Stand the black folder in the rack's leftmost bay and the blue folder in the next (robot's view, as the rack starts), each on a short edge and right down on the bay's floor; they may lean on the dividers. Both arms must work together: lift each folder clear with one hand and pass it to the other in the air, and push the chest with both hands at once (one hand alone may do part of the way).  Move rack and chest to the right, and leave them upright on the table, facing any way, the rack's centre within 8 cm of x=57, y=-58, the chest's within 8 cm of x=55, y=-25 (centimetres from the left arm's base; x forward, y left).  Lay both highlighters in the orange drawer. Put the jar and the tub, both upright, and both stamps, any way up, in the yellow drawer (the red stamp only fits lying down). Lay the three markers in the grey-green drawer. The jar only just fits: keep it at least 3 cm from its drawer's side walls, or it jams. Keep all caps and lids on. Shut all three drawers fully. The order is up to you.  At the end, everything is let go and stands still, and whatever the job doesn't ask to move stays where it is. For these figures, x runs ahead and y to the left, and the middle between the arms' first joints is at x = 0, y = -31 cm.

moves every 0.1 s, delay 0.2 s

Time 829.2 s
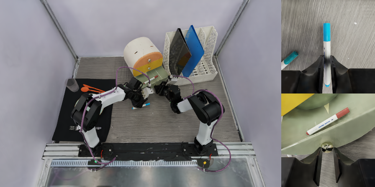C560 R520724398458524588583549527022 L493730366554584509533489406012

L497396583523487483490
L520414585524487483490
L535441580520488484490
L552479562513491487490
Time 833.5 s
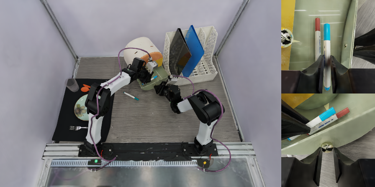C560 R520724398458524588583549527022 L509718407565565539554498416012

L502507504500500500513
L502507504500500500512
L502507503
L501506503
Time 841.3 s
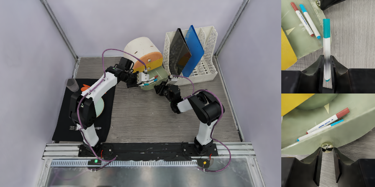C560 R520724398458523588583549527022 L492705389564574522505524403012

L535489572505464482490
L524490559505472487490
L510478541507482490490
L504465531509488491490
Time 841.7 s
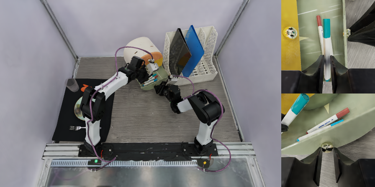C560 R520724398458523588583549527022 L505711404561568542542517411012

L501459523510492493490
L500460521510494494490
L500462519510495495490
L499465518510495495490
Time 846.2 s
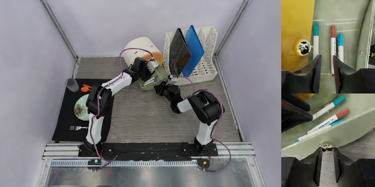C560 R520724398458523588583549527022 L508715414559561553555518418024

R478516545495499497490 L453477416495505503517
R479513545496500498490 L446477439495504501525
R479511544497499498490 L439474466497503499514
R484510536498499499490 L430473504499498497514
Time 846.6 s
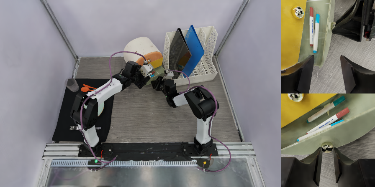C560 R514724410458524588583549526022 L497706395559562551554516418053

R488509527 L425478522499496497505
R492507518499499499490 L438484523499495498500
R494505514 L454481522501495498500
R496504512 L479482513
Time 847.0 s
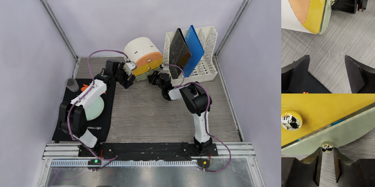C560 R509724420458523588583549527022 L473699397557561555561514422069

R497502510500499500490 L497489504
R498502508 L504495498499503500500
R498502507 L504495497
R498503507 L504494498
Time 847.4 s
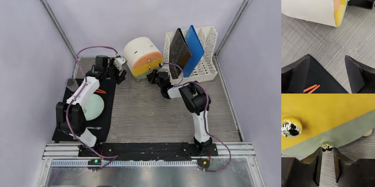C560 R508724422458524588583549526022 L463696403555559559565515425069

R498503507 L504494498
R498503507 L503494499
R498503507 L503498498
R499502506 L502500498
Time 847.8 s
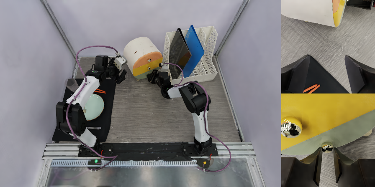C560 R508724422458523588583549527022 L463695403556559558564515424069

R500502503 L502501498
R501502501
hold
hold
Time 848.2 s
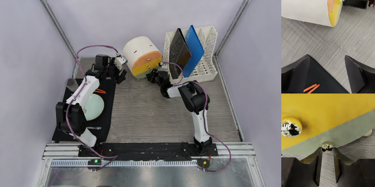C560 R507725424457523587583549528022 L464695402556559557563514424069

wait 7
R501502500500501499528
R501501500500501499528
R501501500500501499526
R503513495495500497500
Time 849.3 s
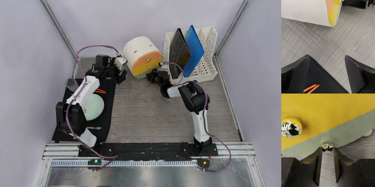C560 R507723425457521588582549529035 L464695402557559557563514423069

R503516494494500497500
R503516494494500497500
R503516494494500497500
R505511482497499496506
R508506470500498495506
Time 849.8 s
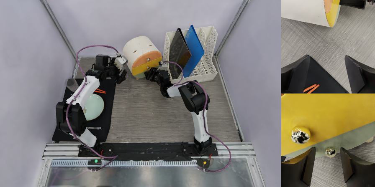C560 R506721426456518588581550530049 L464695402557559557563514423069

R519516448495497491507
R525516436492497489500
R528495433494496489511
R527481433496496488510
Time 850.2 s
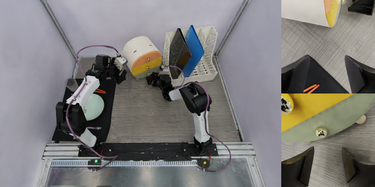C560 R511728416457527586584546527056 L464695402557559557563514423069

R524472437497496490510
R522471439497496491500
R515473454499497494500
R511479466500498496500
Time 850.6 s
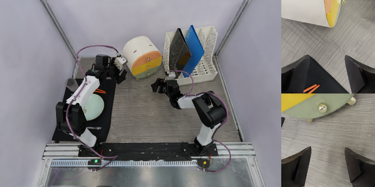C560 R520719398457531585587540529067 L464694402557559557563514424069

R506494479498499497500
R503510484496499496500
R502519487495499496500
R501520488495499496500
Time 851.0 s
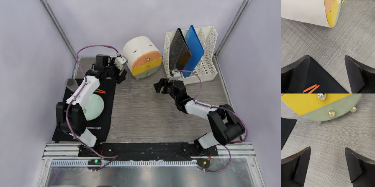C560 R523706391456526586586539533068 L464694402557559557563514424069

R500517489496499496500
R500514490496499497500
R500512491497499497500
R500507495
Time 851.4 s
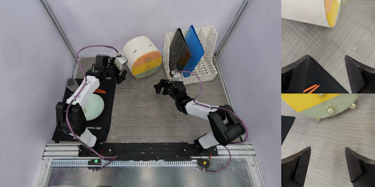C560 R523708390456529585587538532068 L464694402557559557563514424069

R500502498
hold
R500497501
R500497501
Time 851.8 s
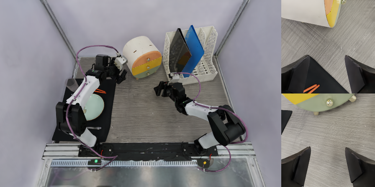C560 R523712388456533584587537532068 L464694402557559557563514424069

R500497500
R500497500
R500498500
hold
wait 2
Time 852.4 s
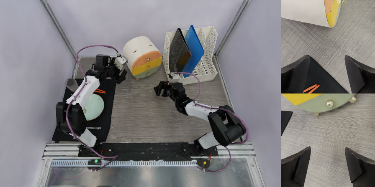C560 R523711388456532584587537532068 L464694402557559557563514424069

hold
hold
hold
hold
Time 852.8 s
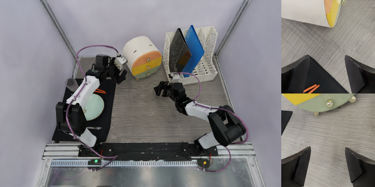C560 R523711388456532584587537532068 L464694402557559557563514424069

hold
hold
hold
hold
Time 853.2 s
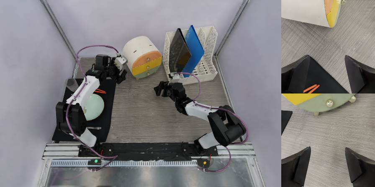C560 R523711388456532584587537532068 L464694402557559557563514424069

hold
hold
hold
hold
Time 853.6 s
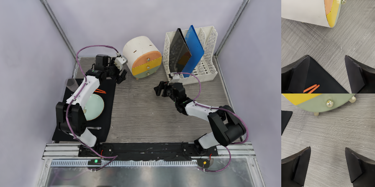C560 R523711388456532584587537532068 L464694402557559557563514424069

done
